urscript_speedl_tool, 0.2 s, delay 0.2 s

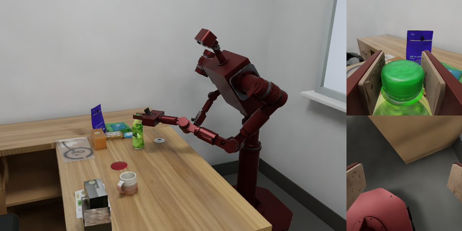R 143 934 2258, -51 84 -19, -2 21 98, 74. L -207 654 1786, -93 0 36, 36 -1 93, 29. Base. Camera 849, 0 34 94, 100 0 0

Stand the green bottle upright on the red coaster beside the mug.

speedl(in_tool([0.000, 0.000, 0.000, 0.00, 0.00, 0.00]), a=5) # right
rq_move(0) # right
speedl(in_tool([0.101, 0.015, 0.003, -0.02, 0.01, -0.01]), a=5) # left
rq_move(255) # left
set_base([0.000, 0.000, 0.00])
